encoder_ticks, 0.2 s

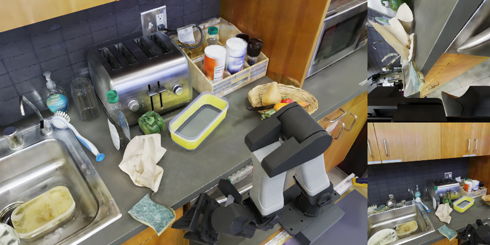R joints 77 115 16 58 41 109, 155 308 -9, 77 40 -50, -34 -40 -85, 58. Camera -169 530 799, 58 -41 -71, -58 -82 0
2921,3359,2235,2702,2518,3285,58

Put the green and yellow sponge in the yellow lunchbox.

2921,3390,2247,2823,2544,3310,58
